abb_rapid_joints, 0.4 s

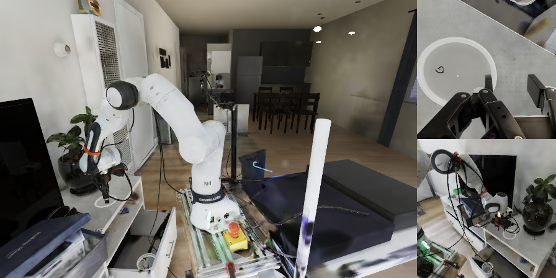R joints -36 46 -5 -109 12 157 -60, 453 -399 570, 1 2 -100, -18 98 2, 46. Camera 170 668 1247, -25 -91 -33, -96 26 0
MoveAbsJ [-36.3,46.1,-4.8,-109.5,11.7,157.2,-59.9], vmax, fine, tool0;
g_MoveTo 45.6;

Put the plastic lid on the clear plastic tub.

MoveAbsJ [-35.8,49.3,-5.3,-104.7,10.9,155.9,-59.8], vmax, fine, tool0;
g_MoveTo 46.3;
